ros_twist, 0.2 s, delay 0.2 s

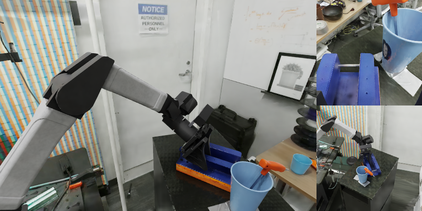R 524 -26 63, 43 -73 -53, -85 -53 3, 44. Camera 205 -315 458, 42 80 -42, 88 -47 -2

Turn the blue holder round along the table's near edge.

twist: {linear: {x: 0.000, y: 0.001, z: -0.002}, angular: {x: -0.02, y: 0.01, z: -0.02}}
gripper: {position: 0.043}
